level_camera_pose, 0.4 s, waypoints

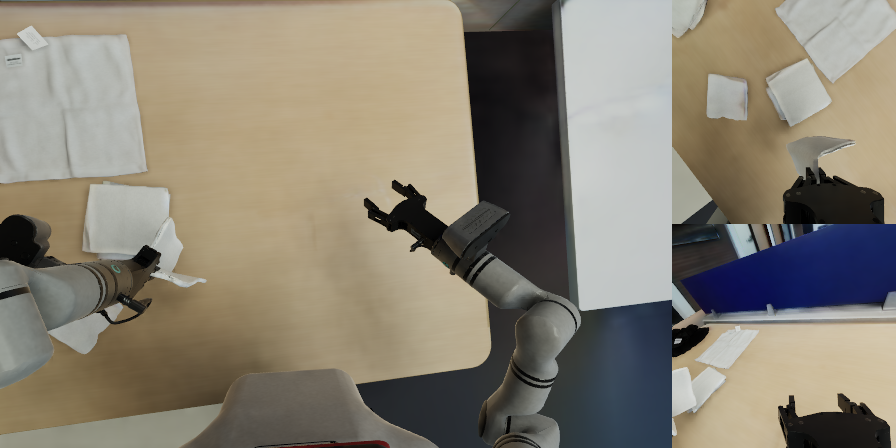R 172 647 60, -55 61 58, 82 26 51, 64. L -222 618 -67, 0 100 -1, 53 1 85, 9. Camera 855, 13 99 2, 99 -13 0
R543662265445561558582526551064 L445654233500600499553501585009

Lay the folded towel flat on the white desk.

R525657257433560544572537560064 L477653255500600500565500576000
